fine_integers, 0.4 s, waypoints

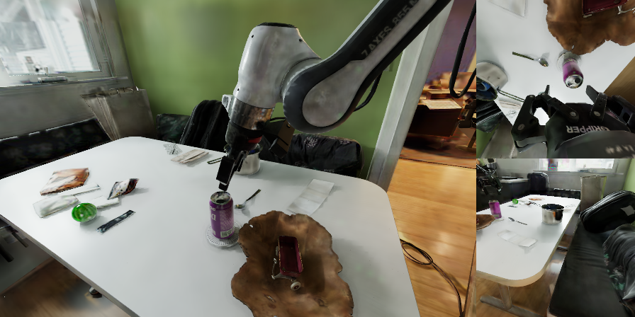R 608 304 174, 29 11 -95, -49 87 -5, 88. Camera 245 564 447, 70 -56 -43, -63 -77 -3
60762,30396,17419,-7334,27297,392,8780

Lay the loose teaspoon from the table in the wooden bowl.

62284,26170,16933,-12829,26310,-153,4753
